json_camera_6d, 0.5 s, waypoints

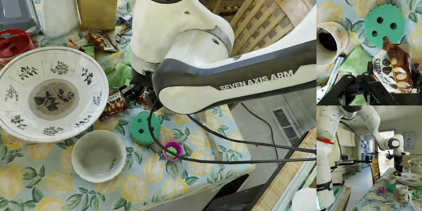R -48 -26 651, -19 42 89, -77 49 -40, 49. Camera 720, 17 -45 -88
{"arm": {"position": [-0.048, -0.026, 0.651], "rotation": [0.608, 0.760, -0.229, -0.770, 0.494, -0.404], "gripper": 0.049}}

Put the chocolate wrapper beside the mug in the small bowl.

{"arm": {"position": [-0.121, 0.064, 0.610], "rotation": [0.829, 0.559, -0.005, -0.496, 0.731, -0.469], "gripper": 0.025}}
